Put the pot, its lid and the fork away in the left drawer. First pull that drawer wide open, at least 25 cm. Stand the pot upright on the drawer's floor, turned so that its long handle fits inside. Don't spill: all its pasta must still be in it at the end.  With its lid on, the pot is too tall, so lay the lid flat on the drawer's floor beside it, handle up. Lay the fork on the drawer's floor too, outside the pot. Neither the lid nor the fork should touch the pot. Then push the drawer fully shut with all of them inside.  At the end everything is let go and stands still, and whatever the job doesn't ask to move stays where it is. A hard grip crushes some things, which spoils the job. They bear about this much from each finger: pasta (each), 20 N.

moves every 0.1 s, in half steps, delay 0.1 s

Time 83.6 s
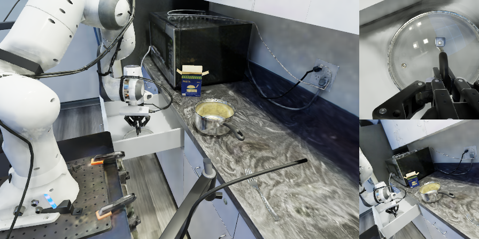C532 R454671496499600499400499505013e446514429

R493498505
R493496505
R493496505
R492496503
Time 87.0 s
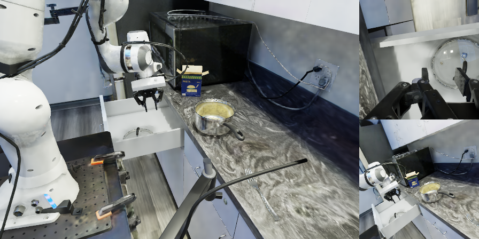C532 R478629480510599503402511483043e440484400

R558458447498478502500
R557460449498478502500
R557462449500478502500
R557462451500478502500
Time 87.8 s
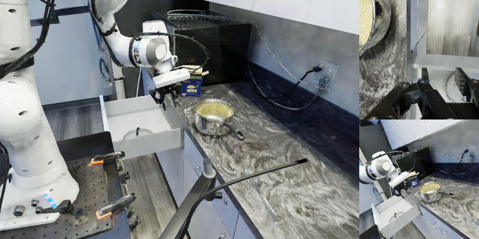C532 R499616463514599505407515465043e438478388

R561466457502478500500
R562468459504478500500
R564468458504476502500
R564470460504478502500
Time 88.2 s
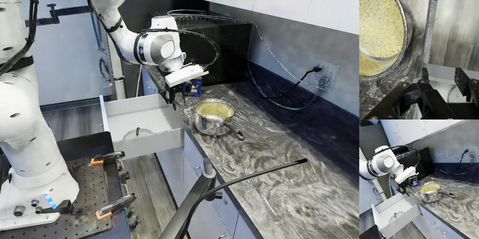C532 R510611455516598506411517457043e436476383

R558474465504478502500
R549478474504482502500
R540482483504484502500
R535486492504486502500
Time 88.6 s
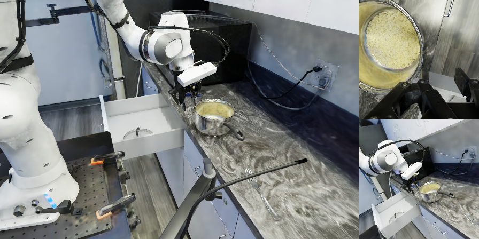C532 R518607448517598508415519451043e436475381

R526490501504488504500
R525492503504490504500
R523494505504490504500
R525494505504490504500
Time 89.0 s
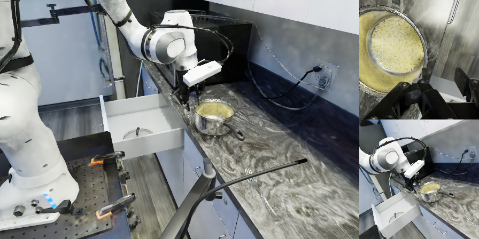C532 R520606445518598508417520448043e435475380

R525494505504490504500
R527494505504492504500
R527492503504492504500
R523494505504492504500
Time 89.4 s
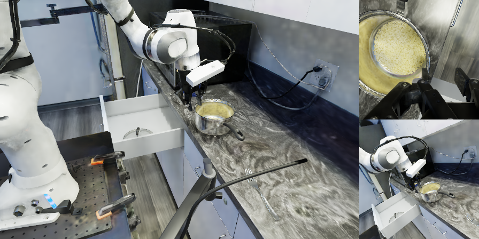C532 R523605444518598509418520447043e435475379

R519496510504492504500
R514498513504494504500
R512500515504494504500
R512500515504496504500
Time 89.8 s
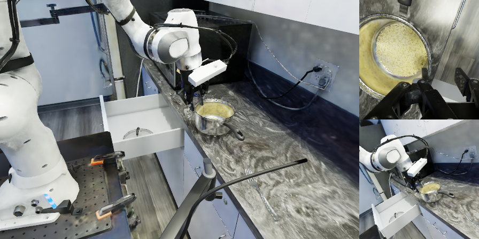C532 R524605443518598509418520446043e435475379

R512500515504496504500
R510500513502496504500
R507504511502496504500
R503508508
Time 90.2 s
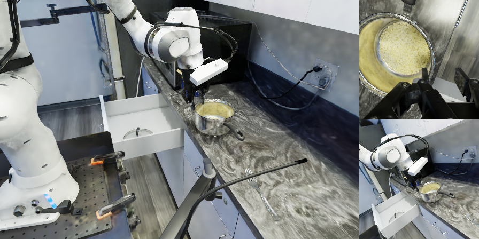C532 R525603444518598511419521445043e436475379

R501510506
R500508504
R500506502
hold
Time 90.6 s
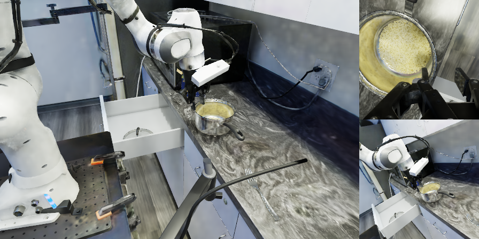C532 R525605445516598512419520445043e437476379

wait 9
R498500500
R500504500
R502530504
R507556507
R512584513
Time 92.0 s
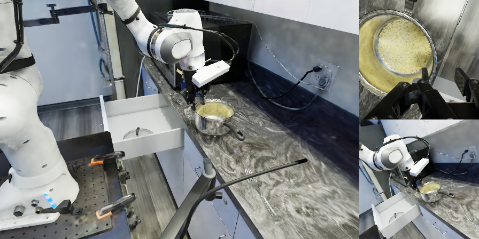C532 R525606445515598512419519444043e440477380

R520602518
R522598518
R523584522
R523562522
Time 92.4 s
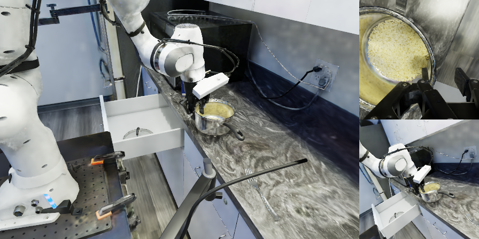C532 R525619445514598511419518444043e447480382

R520542520500504496500
R516526516499504494500
R514516515499504494500
R511510511501504494500
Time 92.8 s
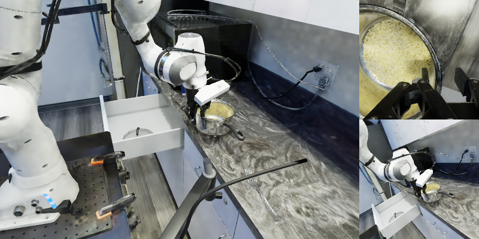C532 R527623447514598511419518444043e451483384

R509510509501504494500
R509510507
R507510507
R505512507500502498460
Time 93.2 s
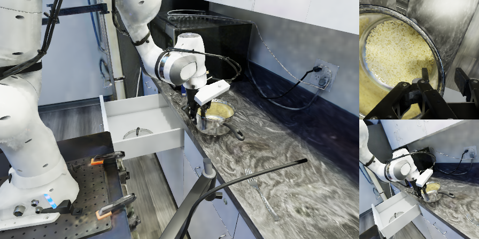C532 R528623447516598511419519445043e452483384

R503510506500502498460
R502506504500500500460
R504502502500500500470
R502498500500500500481
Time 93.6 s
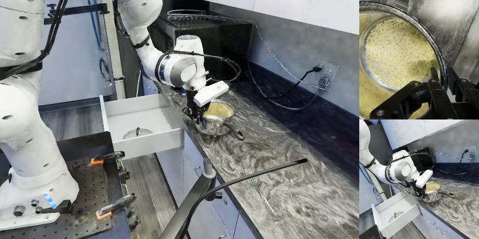C532 R528625448516598511419520445010e453484385

R500498498500500500491
R500498498500500500493
R500498498500500500493
R500494498500500500493
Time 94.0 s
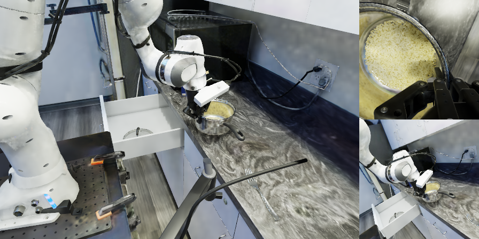C532 R528625448516598511419520445008e452484385

R500488498
R500462498
R500436498
R500410498
R500386500
R500396500
R500416498
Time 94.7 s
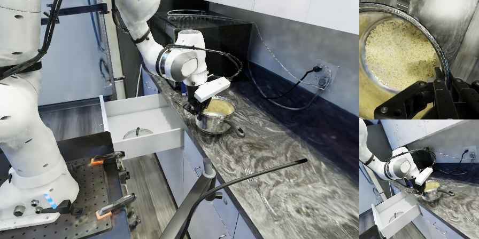C532 R528618448516598510418519447008e450482384

R496440496
R493458495
R493466495
R494466497
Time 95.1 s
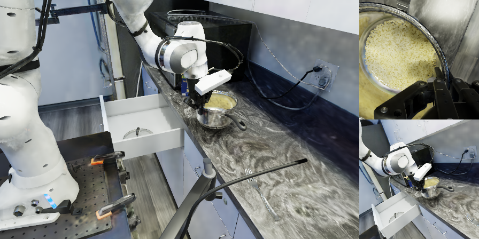C532 R529614448516598510418519446008e447480383

R494466497
R495472494
R495482494
R496494496
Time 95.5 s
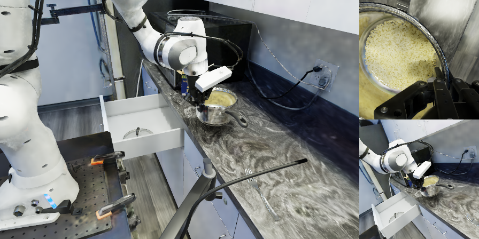C532 R528610448516598511419520445008e444479382

hold
R500506502
R502506504
R505504506
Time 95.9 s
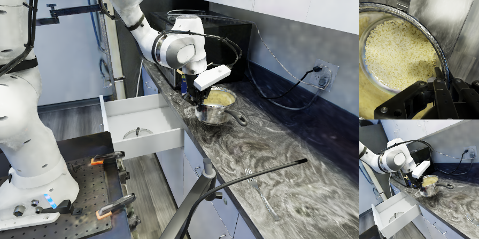C532 R527610447516598511419519445008e443478381

R507504505
R507504505
R507504505
R507504505
R507504505
R497504510
R488504516
R465504528
R442504541
R421504549
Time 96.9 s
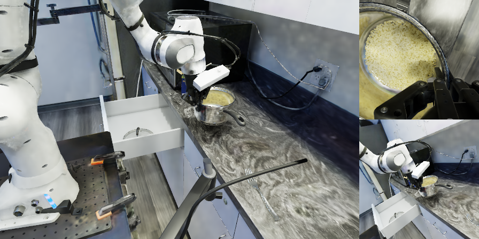C532 R525610450515598511419519444008e443478382

R409504551500500498493
R405500545
R406496539
R409492535499502494493
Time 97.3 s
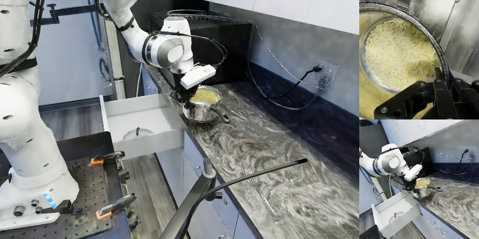C532 R512613460513598512420517443008e441478384

R413490532499502492493
R413490532499500492493
R413492534499500492493
R414492536499500492493
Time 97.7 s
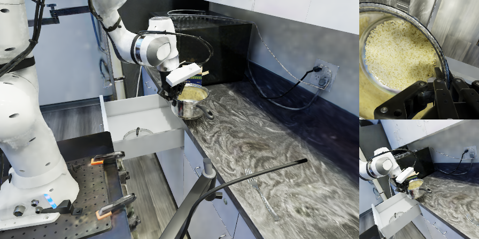C532 R499614467513598512420518442008e437477386

R416492538499502492493
R416492540499502492493
R418492540499502494493
R420494541499502494493
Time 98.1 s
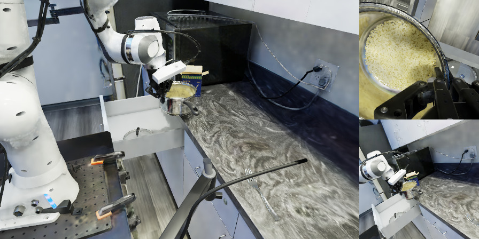C532 R486614475513598512421518442008e435477389

R422496543499500494493
R425500545497500494493
R425504549497500494493
R428506553497502494493
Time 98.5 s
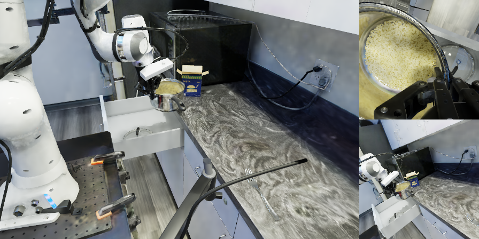C532 R474614483514598513422519441008e433477391

R432508558497502494493
R435510564
R440512569
R442512571496502496493
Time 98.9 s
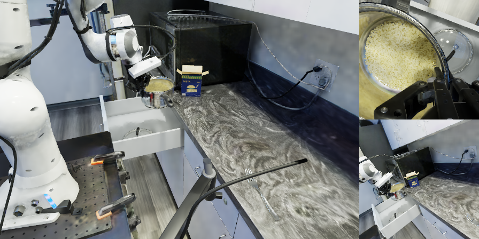C532 R463615492514598514422520441008e432479395

R446516575
R449516578
R453518580496500496493
R455524582495500494493
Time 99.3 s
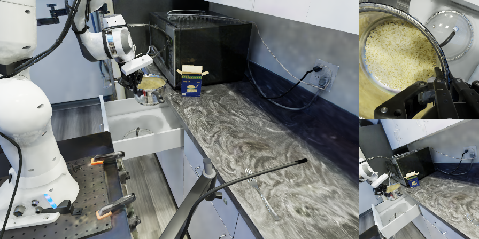C532 R453617503513598514422519440008e433482402

R459528583497500494493
R461532585497500494493
R467540582497502494493
R471548582495502493493
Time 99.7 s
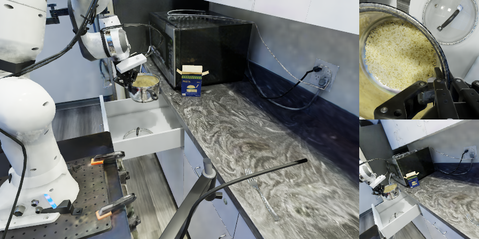C532 R445620515512598514423518439008e435488411

R479560577495502493493
R484570572495502491493
R493584563497502490493
R500594552497502490493
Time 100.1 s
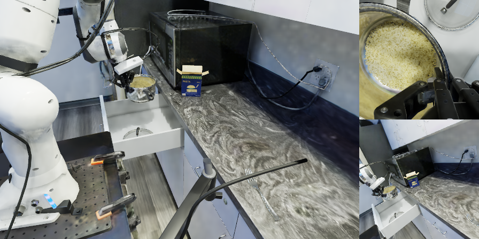C532 R440627525511598514423517438008e436497420

R511602539497502490493
R516606530497502492493
R519606526499502492493
R521606524501502492493
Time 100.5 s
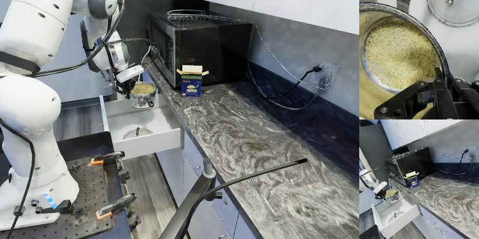C532 R440641529511599512423516438008e438507428

R518606520501502490493
R516606518501502490493
R512596515501502492493
R508588513501500492493
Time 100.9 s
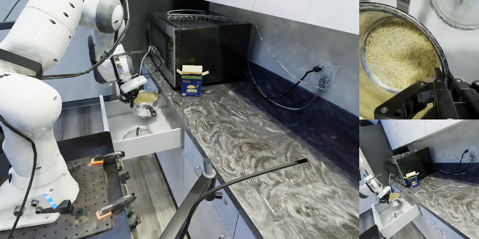C532 R443656531512599512423516439008e439517434

R520572514501500492493
R530560515501500490493
R544542517501500490493
R548530517501498490493
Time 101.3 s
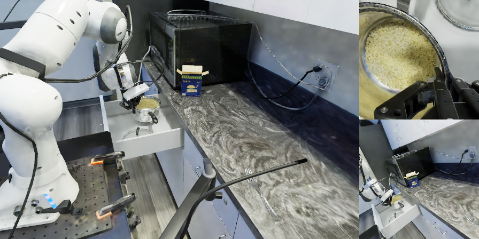C532 R445664533512599512422516440008e440525437

R540520512501498490493
R535516508499496492493
R531516505497494492493
R528516501497494492493
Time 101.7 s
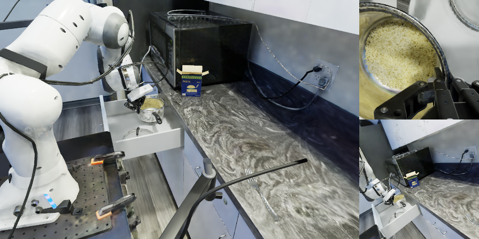C532 R451665536513598514421518441008e442528438

R526518497495494494493
R521518494495496494493
R517520492495496494493
R515522492495496494493
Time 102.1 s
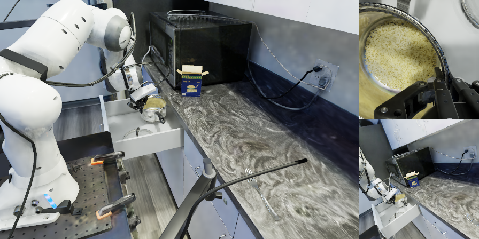C532 R454666538513598514422519441008e443530438

R515524492493496495493
R511522491493494495493
R507518489493496495493
R503516488493496495493
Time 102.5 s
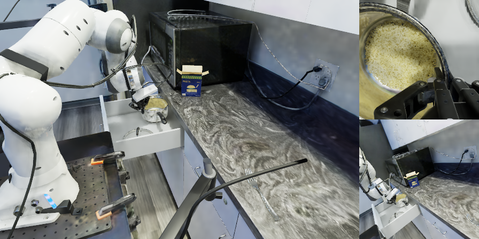C532 R456667538513598514422519441008e443531438

R500514486493496495493
R500512486493496495493
R500512486493496495493
R499510488495496494493
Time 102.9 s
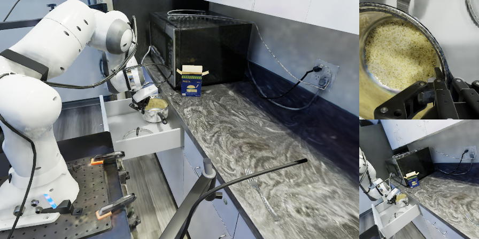C532 R456668537514598513422519440008e443532438

R499508494498496496493
R500504498
hold
hold
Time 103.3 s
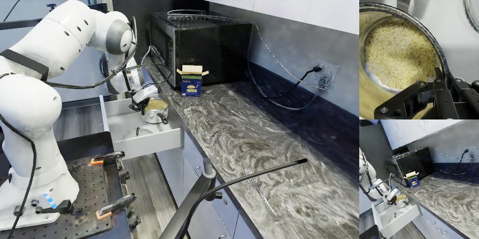C532 R456669537515598512423519439008e443532438

hold
hold
R502500500500502498531
R502500500500502498531
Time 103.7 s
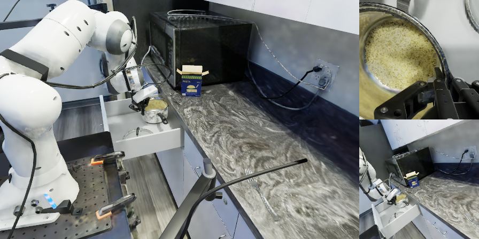C532 R456669537515598512424519438009e443532438

R500496498500502498529
R497496490498502500520
R490472481498502500510
R485442474
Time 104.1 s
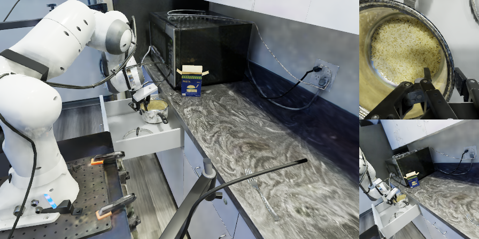C532 R456667539516598514424521438039e443530438

R484400462496506502500
R480368446494508505500
R492372426493512507500
R506386409491516511500
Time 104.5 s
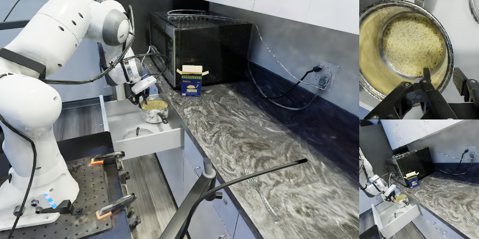C532 R456651540518597515424523439039e442521434

R521422389491518513500
R526452378491516513500
R528474374491512513500
R526484376493510513500
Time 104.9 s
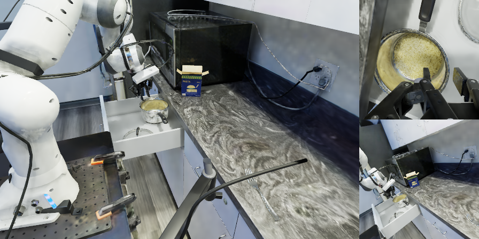C532 R464640529518598510419521445039e444509426

R521484385496508515500
R521482389498506514500
R522482393500504514500
R522482395501504512500
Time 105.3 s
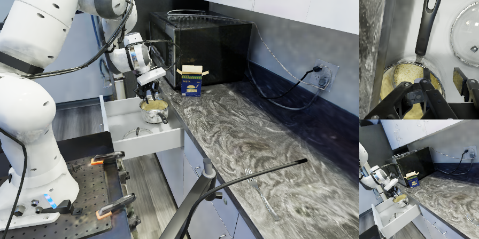C532 R473637515517598507416518449039e447502419

R522482395501504512500
R522482395501504512500
R520482397501504512500
R523482399501504512504
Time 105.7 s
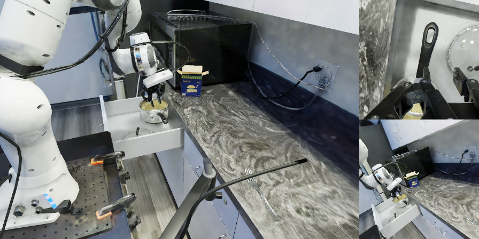C532 R481635502516599506414516451039e449496412

R523482401501504512500
R523482403503502510500
R523482405503502510500
R521482405503504510500
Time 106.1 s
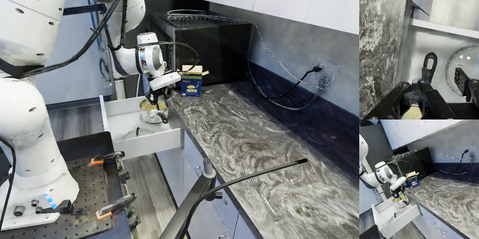C532 R489633490514599504413515453043e451492405

R522482407503504510500
R524482407503504510500
R524482409503504510500
R524482409505504509500
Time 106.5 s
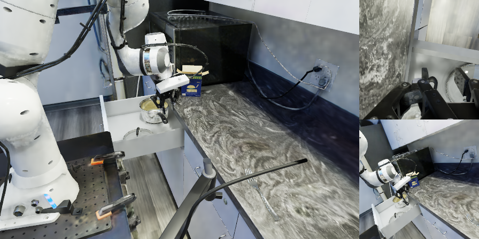C532 R497631477513599502411512456043e451488398

R524484411505504507500
R524484411505504507500
R524484413505502507500
R524484415505502507500
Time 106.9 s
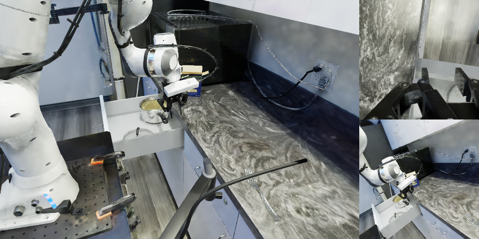C532 R505629465511599502409511459043e452486391

R526486414505504507500
R527486416505504506500
R527488416505504506500
R527488416505504506500
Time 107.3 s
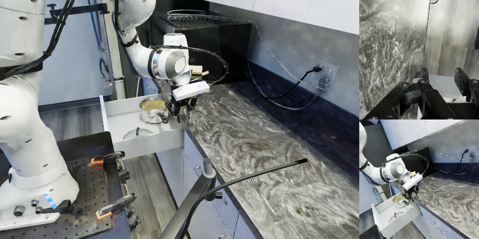C532 R513627452510600501408509462043e452484386

R527488416505504506500
R529488416505504506500
R529488416505504507500
R527488418505504507500
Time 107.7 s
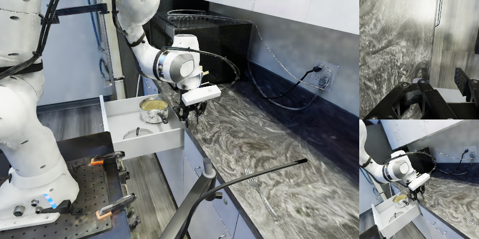C532 R521625440509600501407509464043e452483381

R527488416503504508500
R529488416503504506500
R529488420503504506500
R533490420503504506500
